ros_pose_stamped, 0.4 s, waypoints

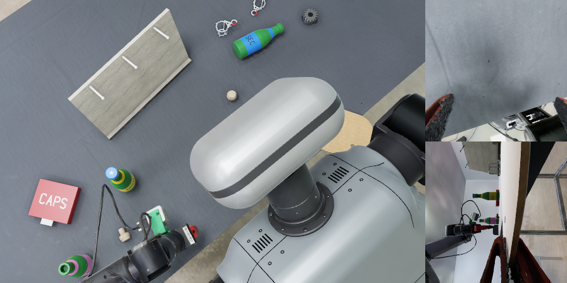R 2 -343 2, 71 70 0, 0 0 -100, 3. L 145 182 57, 6 -25 -97, -23 -95 23, 84. Camera 90 121 1064, 18 -15 -97, -64 -76 0
right_pose: {position: {x: 0.0020, y: -0.3425, z: 0.0023}, orientation: {x: -0.652, y: 0.272, z: -0.274, w: 0.652}}
right_gripper: {position: 0.0026}
left_pose: {position: {x: 0.1454, y: 0.1821, z: 0.0565}, orientation: {x: 0.986, y: -0.110, z: 0.043, w: 0.120}}
left_gripper: {position: 0.0842}

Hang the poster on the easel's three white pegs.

right_pose: {position: {x: 0.0041, y: -0.3269, z: 0.0332}, orientation: {x: -0.656, y: 0.275, z: -0.270, w: 0.649}}
right_gripper: {position: 0.0000}
